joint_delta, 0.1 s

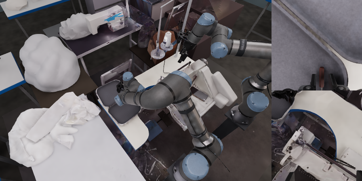R joints -56 -88 -98 -69 91 -1, 520 -111 448, 21 15 -97, 57 -82 -1, 87. L joints -86 -137 -89 -44 90 -36, 690 220 35, 0 -1 -100, 64 -77 1, 21. Camera 66 626 1201, 46 -35 -81, -62 -79 -1

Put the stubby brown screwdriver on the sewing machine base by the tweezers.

R500500500500500500501 L502499494506500502499
